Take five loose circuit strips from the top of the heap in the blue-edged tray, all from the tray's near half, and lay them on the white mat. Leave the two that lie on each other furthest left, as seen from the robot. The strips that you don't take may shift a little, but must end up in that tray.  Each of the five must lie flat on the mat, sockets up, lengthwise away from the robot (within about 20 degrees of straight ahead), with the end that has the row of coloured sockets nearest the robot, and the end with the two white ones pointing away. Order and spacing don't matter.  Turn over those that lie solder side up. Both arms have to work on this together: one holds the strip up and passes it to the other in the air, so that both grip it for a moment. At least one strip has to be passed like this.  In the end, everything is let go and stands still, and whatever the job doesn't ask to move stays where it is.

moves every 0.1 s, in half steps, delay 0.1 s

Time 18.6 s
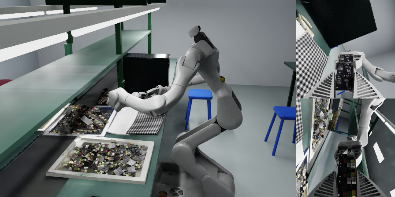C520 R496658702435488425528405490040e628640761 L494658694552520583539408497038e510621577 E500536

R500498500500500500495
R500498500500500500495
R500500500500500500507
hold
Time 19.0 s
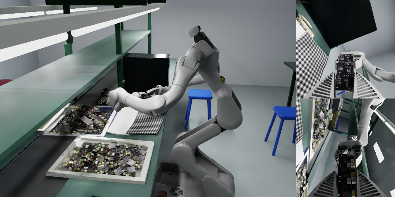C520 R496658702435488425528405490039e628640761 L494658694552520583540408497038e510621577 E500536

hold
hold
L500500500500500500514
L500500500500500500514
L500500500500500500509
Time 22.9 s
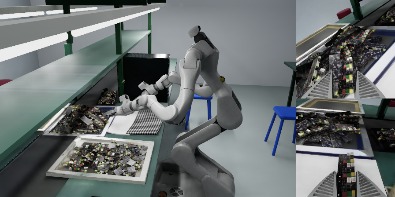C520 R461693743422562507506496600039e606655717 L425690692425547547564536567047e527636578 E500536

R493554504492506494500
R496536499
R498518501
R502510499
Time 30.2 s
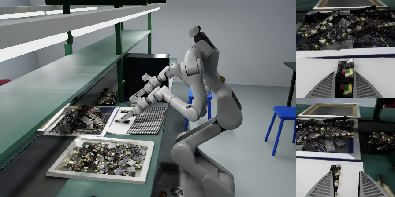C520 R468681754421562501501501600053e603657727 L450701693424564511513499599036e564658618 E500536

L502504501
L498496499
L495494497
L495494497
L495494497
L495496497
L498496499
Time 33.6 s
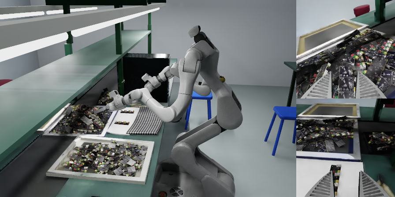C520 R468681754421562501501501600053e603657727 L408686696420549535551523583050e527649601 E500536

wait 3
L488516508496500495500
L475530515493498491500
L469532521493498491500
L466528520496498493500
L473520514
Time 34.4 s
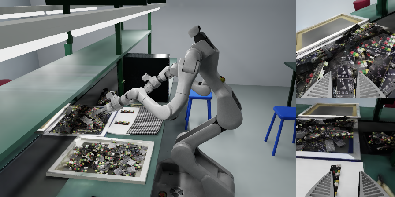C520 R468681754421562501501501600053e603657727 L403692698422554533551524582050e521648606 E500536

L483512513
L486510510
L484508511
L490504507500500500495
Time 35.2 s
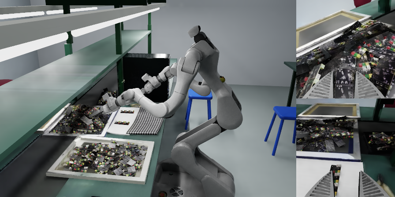C520 R468681754421562501501501600053e603657727 L398696700423555532551524583042e517646610 E500536

L501500502500500500494
L501500502500500500494
L500500500500500500495
L500500500500500500495
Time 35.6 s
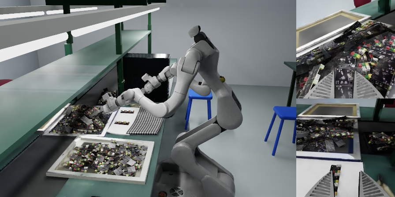C520 R468681754421562501501501600053e603657727 L398696701423555532551524583038e517646610 E500536

L500500500500500500507
hold
hold
hold
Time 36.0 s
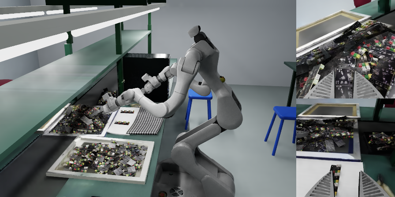C520 R468681754421562501501501600053e603657727 L398696701423555532551524583038e517646610 E500536

R496496485481502507500 L504480501
R490492472464502514500 L507460502
R487496460454502521500 L518438505510500493500
R486496456451502526500 L528426513523500485500
R488498458449502527500 L538450518537502477500
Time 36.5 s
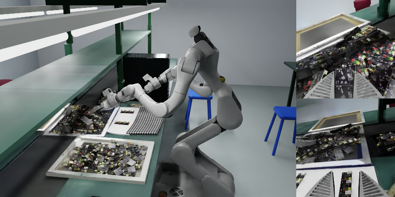C520 R465678748414550487500525597053e603655717 L400686701425556535552518584038e518646610 E500536

R489498460449500527500 L546480523548502472500
R488496458448498523500 L547496520552500469500
R486496458447496519500e484502496 L548496524553502467500
R482492459447494513500e477508513 L546492525553502467500
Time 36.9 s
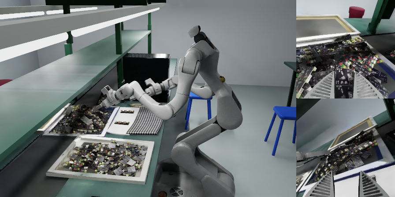C520 R464676740408529473493554584053e602653707 L407681704434555551552485584038e524649609 E500536

R482496466447494504500 L545496521553502467500
R481490462446494498500 L548496522553502467500
R480486458445494495500e452506507 L545496521553500467500
R480486458445496490500e455504504 L546494523553500467500e535510499
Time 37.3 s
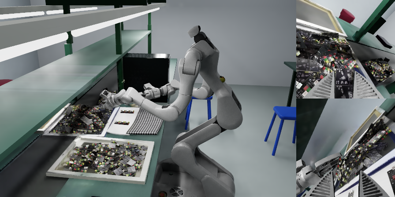C520 R461674731408510461487584553053e595654708 L415678708447543573543439567038e533653610 E500536

R482498466450498485500 L546494523553502467500e529508494
R482492466453498486500 L536496511551500467500
R482486464456500489500 L539492514554500469500
R482484464457502493500e462488475 L543492519554500469500
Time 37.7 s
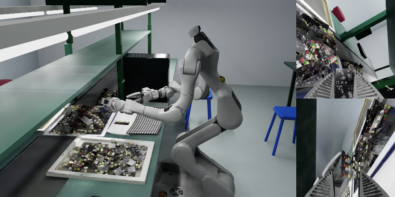C520 R458674725409505458495598521053e585653706 L423675712455523587526411537038e538655611 E500536

R483484461455502496500e485492483 L542492517553500467500
R492502479476500494500 L540492518549502468500e516504500
R498506492493500496500 L538492517546502471500e511502495
R496498499 L517504502524498483500
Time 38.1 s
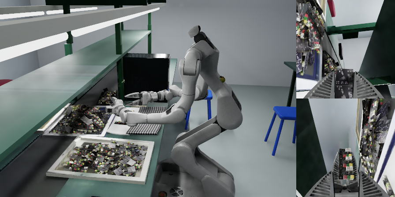C520 R456672720409498458499600498053e581652703 L431672717459501591507400505038e542656613 E500536

R496496499e513506509 L503506497507498494500
R498496499e513506511 L497498497
R502510499 L496498495
R499506498 L496496495
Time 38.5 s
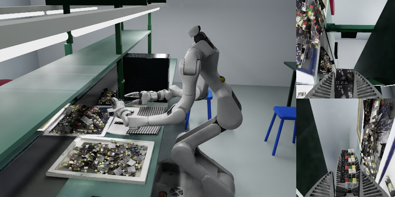C520 R456671720409498459499600498053e582652703 L434673717458495591500400495038e543657613 E500536

L496496495
hold
hold
hold
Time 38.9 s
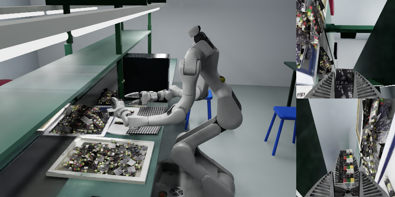C520 R455672720409498459499600498053e582652703 L433673717458495591500400494038e543657613 E500536

hold
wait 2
R498500499
R479498491496504501500e517502502
R462498483495506504500e518500497
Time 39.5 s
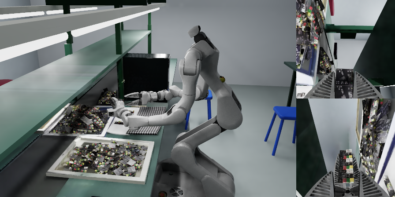C520 R454671719409497459498600497053e583652703 L433673717458495591500400494038e544657613 E500536

R463510487496506501500
R463504487496504501500
R465496487
R468490490e510506514
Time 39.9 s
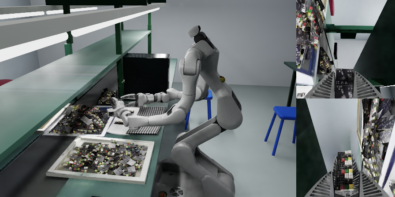C520 R448673717408496462498600494053e584652702 L433673717458495591500400494038e544657613 E500536

R481490497501502502495e517508516
R498508507503502497495
R501504502501500498494
R500496500500500500494
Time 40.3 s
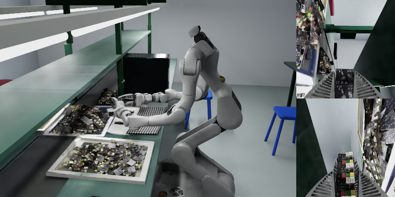C520 R444672715407496463498600494048e585653704 L433673717458495591500400494038e544657613 E500536

R500496500501500502494
R500496500501500502494
R500500500500500500494
R500500500500500500494
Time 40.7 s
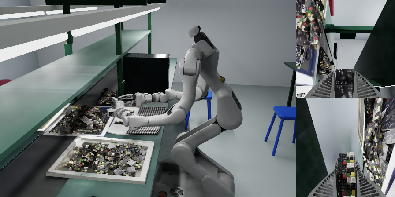C520 R444671715407495463497600494039e585653704 L433673717458495591500400494038e544657613 E500536

R500500500500500500494
R500500500500500500495
R500500500500500500495
R500500500500500500507
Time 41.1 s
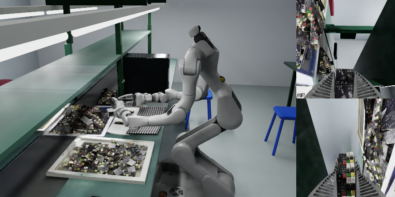C520 R444671715407495463497600494038e585653704 L433673717458495591500400494038e544657613 E500536

hold
hold
hold
L501500502500500500515
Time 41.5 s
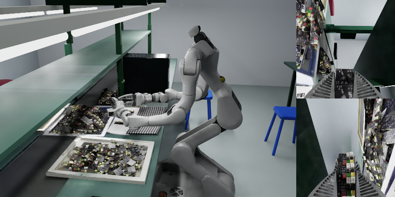C520 R444671715407495463497600494038e585653704 L433673717458495591500400494038e544657613 E500536

L501500502500500500515
L500502500500500500509
hold
hold
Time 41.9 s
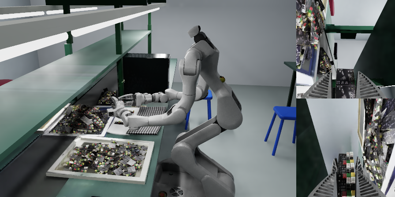C520 R444671715407495463497600494038e585653704 L433673717458495591500400494051e544657613 E500536

hold
R504500501 L511500478
R509500504 L523500454
R521500509e535510521 L514506461487506514500
R528502513502500499500e550512530 L502514479473512528500e465480435
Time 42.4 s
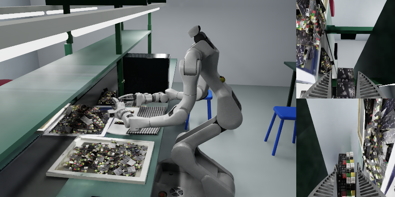C520 R445671716407495463497600493038e586653705 L435674712458496591502400496051e545656610 E500536

R534522520521498494500 L478512502463514537500e438472440
R534524520535496492500 L459514516459512538500
R525524516547496489500 L454504527459514540500
R516526512553496488500e546506537 L454500529462514542500
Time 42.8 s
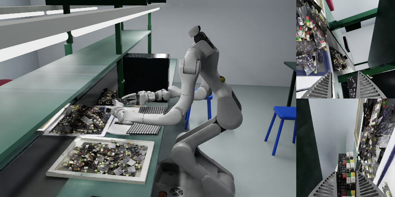C520 R451674719408505461501599510038e595655710 L433679714468512594526406520051e534652601 E500536

R511522511555494489500e541506543 L452500528462514542500
R514526519557494488500 L452500530462514542500
R511522516557494490500 L450498530462514542500
R510522512557494490500 L451498532462514542500
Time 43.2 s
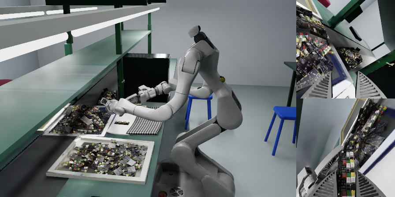C520 R453679721411527464508588548038e601656716 L425682721472530591553426541051e520645600 E500536

R510522512555494489500 L450498530462514542500
R510520514555494489500 L450498530461514540500
R508518514555494489500 L448496531461514540500
R506514515557494490500 L448498531462514542500
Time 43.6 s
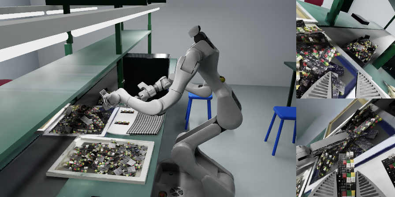C520 R456685723415548476512561578038e604656721 L418685728472548583575457550051e507637604 E500536

R504514515557492490500 L446498531462514542500
R505514517556492491500 L449498533462512542500
R503520518556494491500 L449494535464512541500
R503528518556494491500 L453494540463514539500
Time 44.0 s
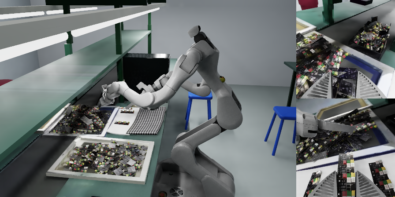C520 R458690725421561494511525596038e603657726 L410689734464562570587496549051e496628612 E500536

R500542515538496494500 L452492536465514537500
R497558513520498497500 L454490538466514536500
R496548509508500500500e511498532 L461490532473510530496
R497534505e507498527 L470488527480508524500
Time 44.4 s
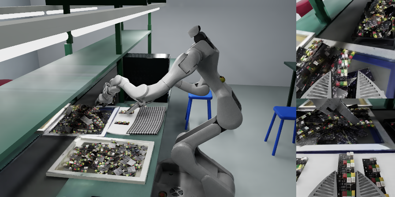C520 R458700727423564506509502600037e603657730 L403691740454568557589529536050e489620623 E500536

R497516505 L482488517491504513500
R497504503 L492488508
L495492504
L497494503
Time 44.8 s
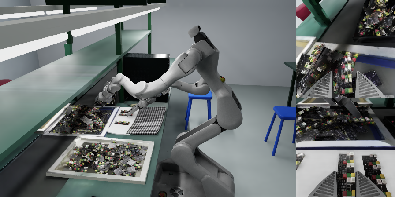C520 R458703727423564507510501600037e604657733 L400690743451569554587538531047e487617628 E500536

L496494501
L497494503
L497496503
L499496502
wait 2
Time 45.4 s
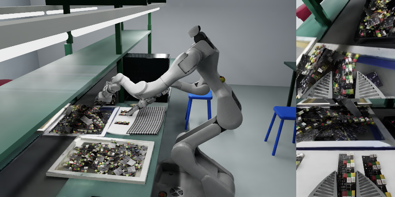C520 R458703727423564507510501600037e604657733 L400690743450568554587538532047e487617628 E500536

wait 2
R500500500500500500515 L493510506499500502500
R500500500500500500515 L489520511497500503500
R500478500500500500510 L487530522495502504500
R500458500 L483532528495502505500
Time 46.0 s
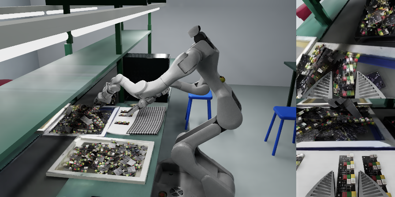C520 R458703727423564507510501600050e604657733 L398692744449568553586539532047e487617630 E500536

R505434519 L483528528
R512424534501498502500 L486524525497502503500
R521436561502496501500 L489518520
R528452579501492502500 L492512517
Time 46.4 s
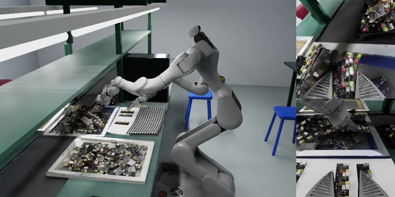C520 R459690732423563506508501600051e602657735 L394698748448568551585543530047e488614640 E500536

R536466585501492502500e534480594 L491510513
R542476584502492499500e547470601 L493512512
R534482571504492499500 L495510512
R529488552504494499500 L496508509
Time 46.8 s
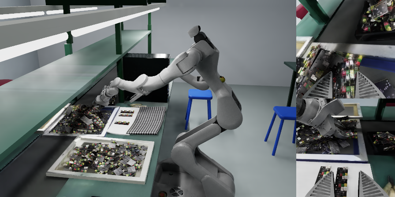C520 R465681749421561502503502600051e606654749 L392701750448568551585543529047e488611645 E500536

R520496526 L500504506500502500495
R510504506e514490515 L501502504500502500495
R506502498e509494510 L502502501500500500494
R505504505 L502502501500500500494
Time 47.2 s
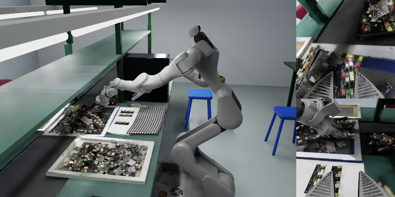C520 R467680753421561500501501600051e609651756 L392701751448568551585543529041e488610648 E500536

R505504505 L502502499500500500494
R505504503 L500500500500500500494
R503502503 L500500500498500501495
L499502498498500501495
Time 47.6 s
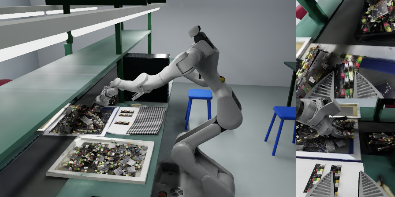C520 R467680754421562501501501600051e610651756 L392701752448568551585543529038e488610648 E500536

L499500498500500500507
hold
L501504498
L502504499
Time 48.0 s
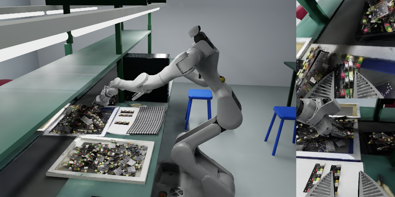C520 R468680754421562501501501600051e610651756 L392701752448568551585544529038e488610648 E500536

hold
hold
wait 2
L503490503
L505478505
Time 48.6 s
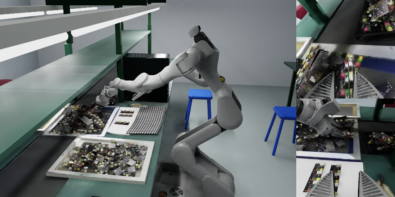C520 R468680754421562501501501600051e610651756 L392701752448568551585543529038e488610647 E500536

L507462502
L508452500
L522452490504492499500
L533456478507484496500
